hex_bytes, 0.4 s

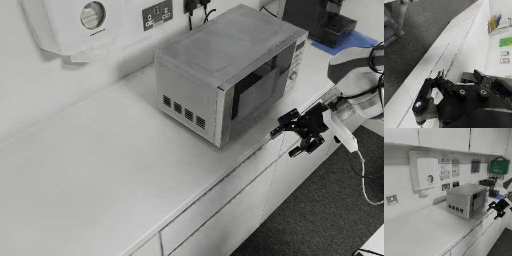R 254 753 674, -71 68 -17, -70 -71 12, 88. Camera 848, 0 71 70, 100 0 0

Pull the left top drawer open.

47F4AA8635C74C190F002
